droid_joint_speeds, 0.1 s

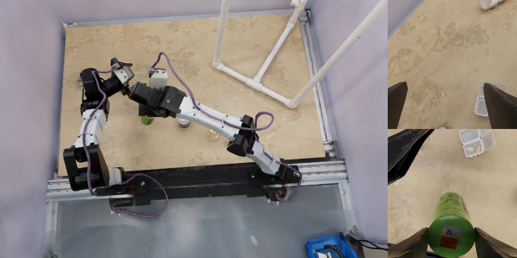R joints 64 130 139 -71 17 62, 247 156 197, 45 27 -85, 2 -95 -30, 49. L joints 5 82 48 11 55 33, 392 207 192, 58 -78 -23, -81 -54 -22, 86. Camera -123 19 1215, 27 -1 -96, -6 -100 -1

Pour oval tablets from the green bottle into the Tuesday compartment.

[0.17, 0.04, -0.12, -0.04, 0.15, -0.09, 0.94, 0.00, 0.00, 0.00, 0.00, 0.00, 0.00, 0.00]
